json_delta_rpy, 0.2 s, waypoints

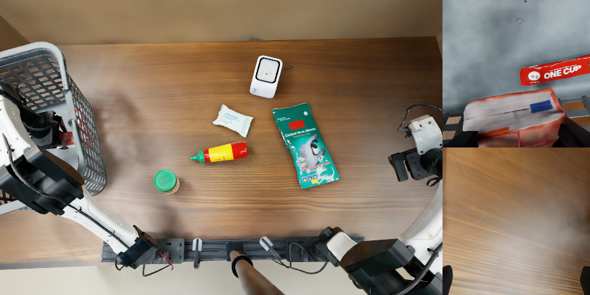R 235 -453 234, 47 -14 -87, 30 -90 31, 103. L 321 507 128, -1 -13 -99, 99 14 -3, 43. Camera 37 37 912, 31 0 -95, -1 -100 0

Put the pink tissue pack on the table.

{"right": {"position": {"x": -0.2, "y": -0.3, "z": 0.0}, "rotation": {"roll": 0.0, "pitch": -0.1, "yaw": 0.0}}, "left": {"position": {"x": -0.8, "y": 6.9, "z": 9.3}, "rotation": {"roll": 0.7, "pitch": -1.0, "yaw": -0.3}, "grip": 0.39}}
